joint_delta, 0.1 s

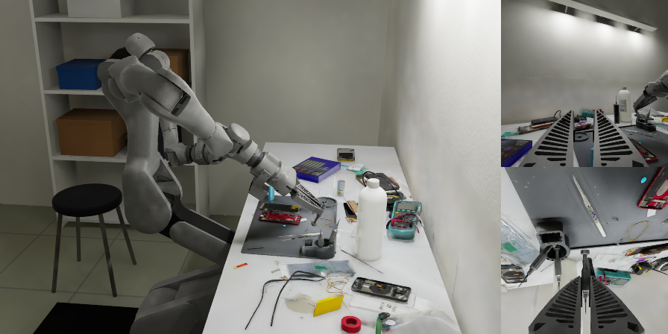R joints 32 -63 -154 -137 -69 -23 48, 572 -190 121, 77 10 -63, 1 99 16, 13. L joints 129 71 34 -109 -3 -64 53, 325 211 159, 92 -34 19, -34 -94 0, 34. Camera 524 -1771 824, -9 93 -34, 100 10 0

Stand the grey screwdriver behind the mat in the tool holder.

R457471489527378494496495 L500500500500500500500502
